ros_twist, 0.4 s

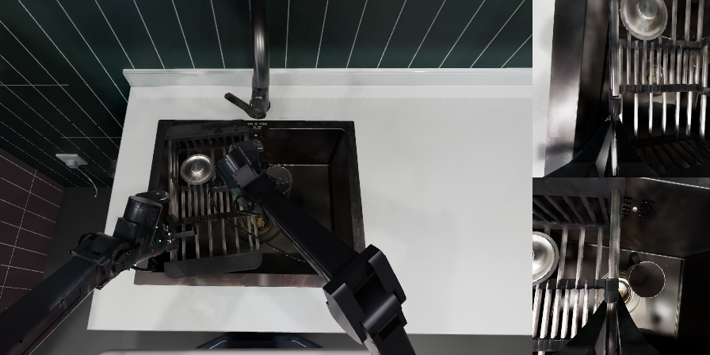R 457 15 -29, 49 6 -87, 14 -99 1, 10. L 318 192 -12, 36 -12 -93, 13 -98 17, 8. Camera 152 -36 758, 37 2 -93, 1 -100 -1

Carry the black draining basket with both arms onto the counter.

right_twist: {linear: {x: 0.003, y: 0.000, z: 0.085}, angular: {x: 0.00, y: 0.37, z: -0.01}}
right_gripper: {position: 0.000}
left_twist: {linear: {x: 0.014, y: 0.001, z: 0.131}, angular: {x: 0.00, y: 0.36, z: 0.01}}
left_gripper: {position: 0.000}
